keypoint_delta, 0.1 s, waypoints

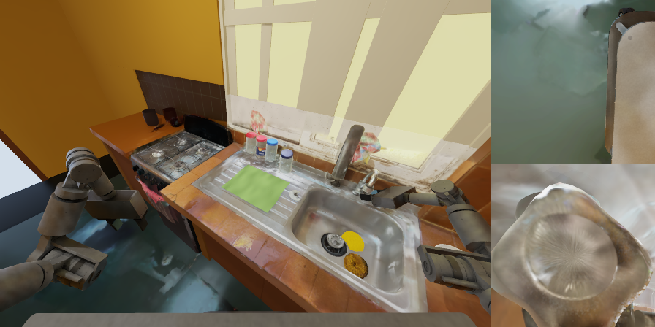R 586 607 549, -32 65 69, -91 -1 -42, 58. L -399 517 332, 2 100 -2, 100 -2 -2, 82. Base. Camera 809, 0 60 80, 100 0 0

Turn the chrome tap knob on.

R500503502503501501494499498 L500500500500500501500500501 B500500500
